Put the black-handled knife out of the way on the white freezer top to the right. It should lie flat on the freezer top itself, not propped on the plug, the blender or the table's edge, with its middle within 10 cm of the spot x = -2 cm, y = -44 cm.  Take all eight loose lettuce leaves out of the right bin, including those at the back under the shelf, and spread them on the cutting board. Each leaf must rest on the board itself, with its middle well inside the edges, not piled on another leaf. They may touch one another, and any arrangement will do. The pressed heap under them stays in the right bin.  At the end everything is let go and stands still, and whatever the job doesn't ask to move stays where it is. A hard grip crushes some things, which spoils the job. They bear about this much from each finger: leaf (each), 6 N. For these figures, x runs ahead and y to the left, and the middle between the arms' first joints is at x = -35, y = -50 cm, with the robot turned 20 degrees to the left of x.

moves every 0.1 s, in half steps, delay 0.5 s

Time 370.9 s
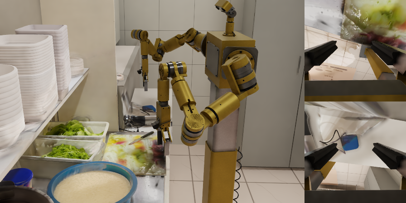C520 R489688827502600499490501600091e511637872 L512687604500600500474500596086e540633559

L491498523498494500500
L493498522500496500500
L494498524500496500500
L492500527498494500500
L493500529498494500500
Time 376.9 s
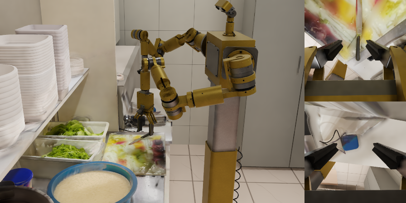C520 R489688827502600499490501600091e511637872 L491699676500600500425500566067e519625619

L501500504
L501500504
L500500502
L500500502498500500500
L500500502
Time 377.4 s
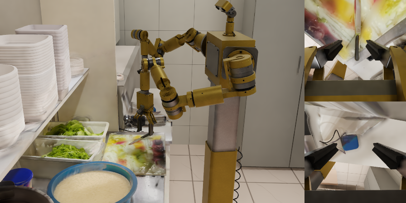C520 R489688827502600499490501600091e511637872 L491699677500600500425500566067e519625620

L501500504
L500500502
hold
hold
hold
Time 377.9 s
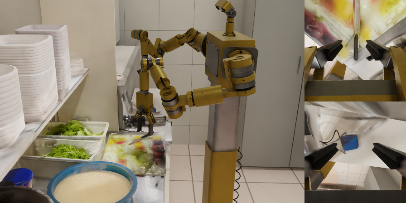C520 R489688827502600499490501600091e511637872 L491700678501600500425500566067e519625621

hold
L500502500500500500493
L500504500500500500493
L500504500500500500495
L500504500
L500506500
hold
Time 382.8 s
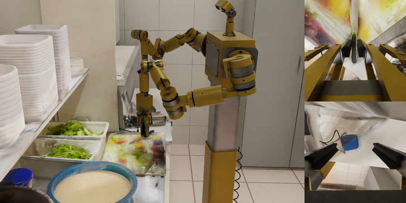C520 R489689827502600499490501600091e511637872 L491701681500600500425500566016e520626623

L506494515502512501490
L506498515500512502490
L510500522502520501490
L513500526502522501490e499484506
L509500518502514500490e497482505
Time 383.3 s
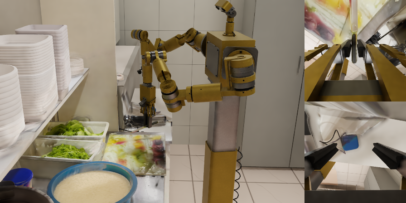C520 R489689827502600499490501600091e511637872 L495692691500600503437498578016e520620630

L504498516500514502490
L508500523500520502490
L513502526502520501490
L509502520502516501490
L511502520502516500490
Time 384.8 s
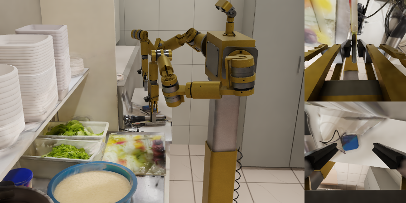C520 R489689827502600499490501600091e511637872 L502693708499600509482491598016e521614637

L505504513500512500490
L507508513502510500490
L509514518502518501490
L511518520502518501490
L508512515502512500490e501490506
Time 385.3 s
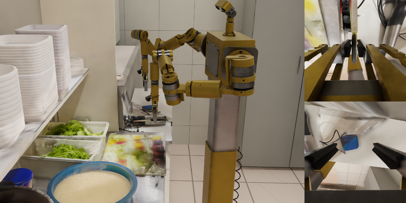C520 R489689827502600499490501600091e511637872 L505695714501599511502489599016e522613640

L506516509e501490506
L500520508
L505526511
L507526513
L509526512
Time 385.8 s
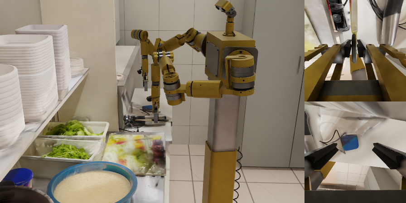C520 R489689827502600499490501600091e511637872 L508698719503599513515487598016e523614643

L509526512
L506520509e502494508
L505520505e501494506
L498524500
L501528506
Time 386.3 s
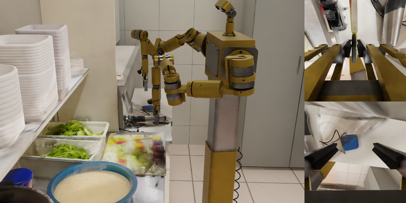C520 R489689827502600499490501600091e511637872 L508703721502599513515487598016e524615645

L503528505
L505528505
L505530505
L505524505
L504520501e501498504
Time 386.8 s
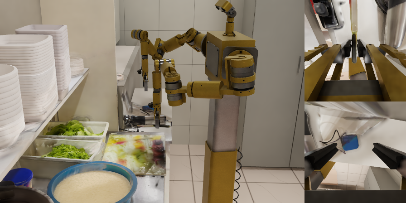C520 R489689827502600499490501600091e511637872 L509710723502599513515487598016e525616647

L502520500e500496502
L497516497
L500514498
L500508498500500500514
L500502500500500500514
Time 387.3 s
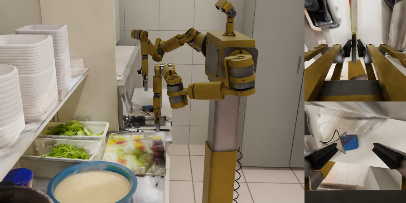C520 R489689827502600499490501600091e511637872 L510717725503599513515487598016e527619648

L500500500500500500518
L500500500500500500509
L500482500500500500505
L500464500e492468500
L498448500e489458499
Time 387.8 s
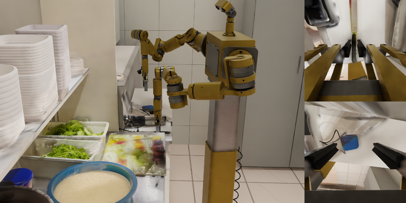C520 R489689827502600499490501600091e511637872 L510719725502599513515487598027e527619648

L493438498
L470438470499498506505
L444438440498496509505
L434438426496494509507
L434438424498494509505
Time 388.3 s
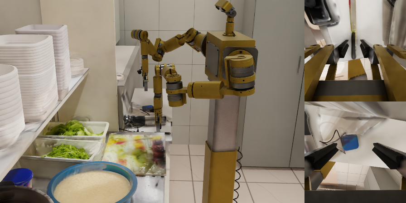C520 R489689827502600499490501600091e511637872 L511714725503599512515487598034e526616647

L434438426498494509507
L434438424498492509505
L436438425499494511507
L434438424499494511505
L436436423498494509507
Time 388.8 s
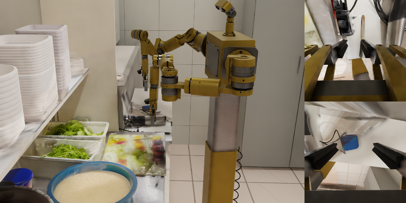C520 R489689827502600499490501600091e511637872 L500699712497599510513490599040e520606638

L436436425498494509505
L436438425498494509507
L436438425498492509506
L436438425498492509508
L438438425498494509505e501482463
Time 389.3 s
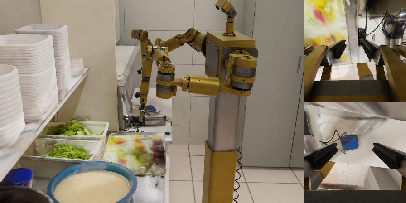C520 R489689827502600499490501600091e511637872 L484683693488599508509493599049e516597622

L438436425499494511507e504482464
L441440428498494509505
L439438427498492509507
L439438427498492509505
L438436425498494509507
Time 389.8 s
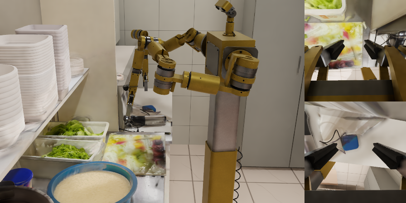C520 R489689827502600499490501600091e511637872 L466665670479598504504497600060e516588609

L438436425498494509505
L465464457499494506500
L491490490
hold
hold
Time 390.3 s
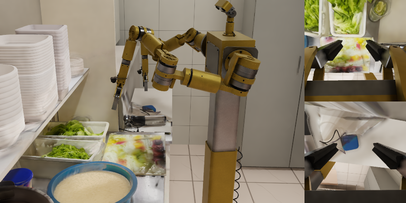C520 R489689827502600499490501600091e511637872 L450649651471596501500499600068e517582603

hold
L494510499500500500492
L489520499500500500492
L487524497500500500494
L486524495
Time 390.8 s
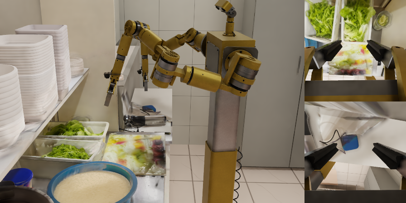C520 R489689827502600499490501600091e511637872 L445644645468595499497500600070e518580601

L491520496
L491520496
L487522497
L487524497
L487526497
L487526497
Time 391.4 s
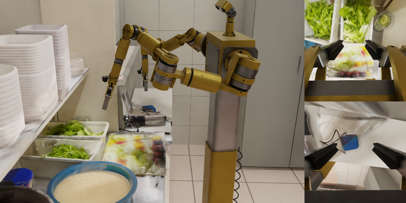C520 R489689827502600499490501600091e511637872 L443649645468595500497499600062e517582601

L487526497
L487524497
L491518496
L491518496
L489522497
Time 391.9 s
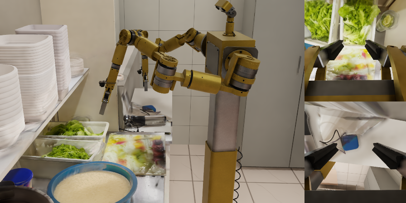C520 R489689827502600499490501600091e511637872 L439655644468595500497499600062e517586602

L487524497
L487524497
L487526497
L487526497
L487526497500498498500
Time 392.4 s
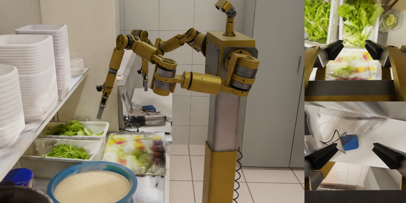C520 R489689827502600499490501600091e511637872 L435661643468595500497499600062e516588603

L491518498
L493518498
L491522498
L491526496
L489528497
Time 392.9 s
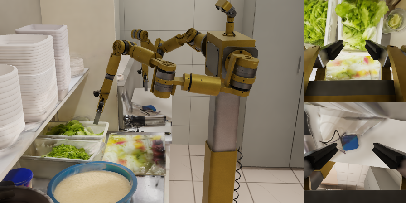C520 R489689827502600499490501600091e511637872 L431667641469595499496500600062e515592605

L489528497
L491528496
L493522498
L495522497
L497526497
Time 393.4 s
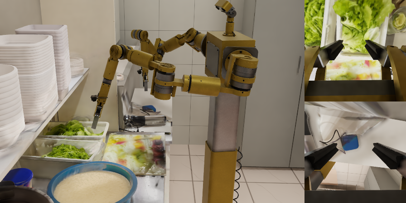C520 R489689827502600499490501600091e511637872 L428673641469595499496500600062e515594608

L499530494
L498530492
L496528493
L499530496
L502530500
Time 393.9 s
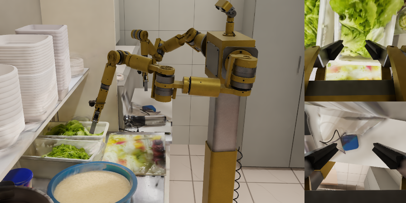C520 R489689827502600499490501600091e511637872 L426679640469595499496500600062e515598610

L502524500
L500522498
L500524498
L502514500500500500490
L502504500500500500490
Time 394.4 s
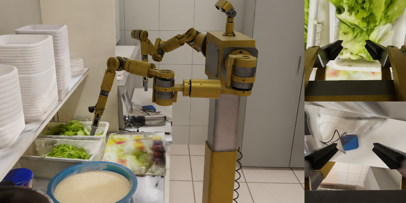C520 R489689827502600499490501600091e511637872 L426686639469595499496500600062e515602609

L500500500500500500493
L500502500
L500478500
L500454500
L498428500
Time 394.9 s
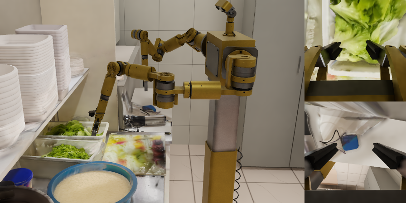C520 R489689827502600499490501600091e511637872 L426690639469595499496500600053e515604609

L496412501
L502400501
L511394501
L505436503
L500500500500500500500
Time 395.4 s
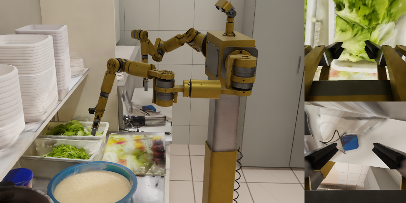C520 R489689827502600499490501600091e511637872 L426683639469595499496500600054e515600609

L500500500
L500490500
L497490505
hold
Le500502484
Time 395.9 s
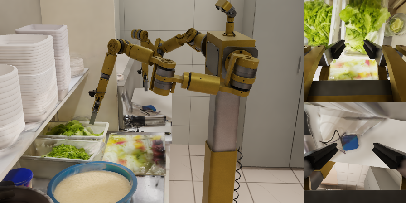C520 R489689827502600499490501600091e511637872 L428666639469595499496500600053e515590611

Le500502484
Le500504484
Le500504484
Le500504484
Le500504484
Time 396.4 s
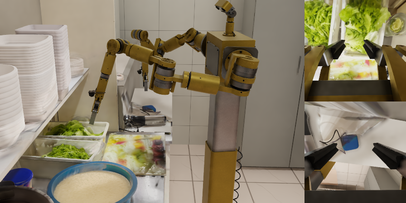C520 R489689827502600499490501600091e511637872 L428665639470595499496500600053e516590612

L498512500500502502512e500508482
L496524501500504502512e497516480
L496530499500504500508
L498518500
L498518500
L494524501500502500500
L496530501500504500500
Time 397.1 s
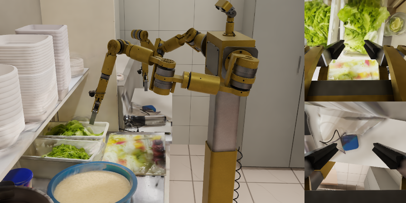C520 R489689827502600499490501600091e511637872 L427667639469595499498500600063e515590611

L496530501500504500500
L496530501500504500500
L498518500
L498518500500502500500
L494524501500504500500
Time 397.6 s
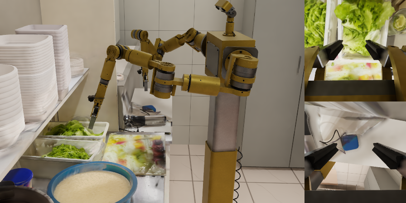C520 R489689827502600499490501600091e511637872 L426672640468595500500500600063e515594610

L496530501
L496530501500504500500
L496530501
L500520500
L502520500
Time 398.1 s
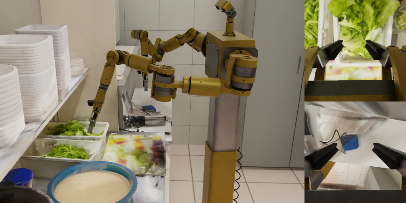C520 R489689827502600499490501600091e511637872 L425677640468595501503500600063e515597610

L500524498
L501520496
L501508506
L500502516
L499504504
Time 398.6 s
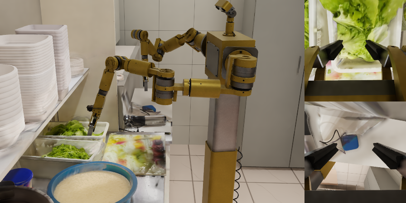C520 R489689827502600499490501600091e511637872 L424684640468595502505500600063e515601610

L501508487
L501520487
L499528496
L502520500
L502508500500500500486
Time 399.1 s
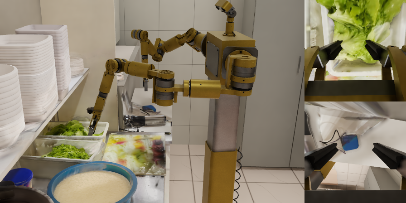C520 R489689827502600499490501600091e511637872 L424687642468595502506500600063e515603611

L500502500500500500486
L502502500500500500491
hold
L502486500
L502468500
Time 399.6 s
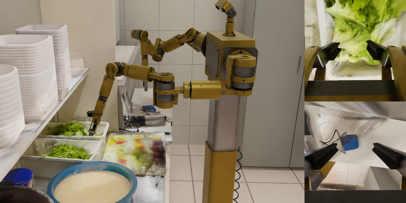C520 R489689827502600499490501600091e511637872 L423691640468595502506500600059e515604610

L502450500
L502438500
L500432500
L500432502
L507426502
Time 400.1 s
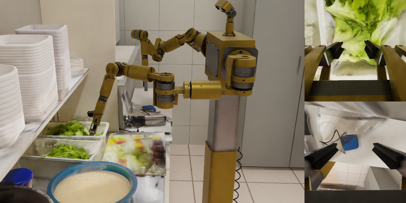C520 R489689827502600499490501600091e511637872 L424689640468595502506500600051e515603609

L513418501
L506448501
L498482500
hold
hold
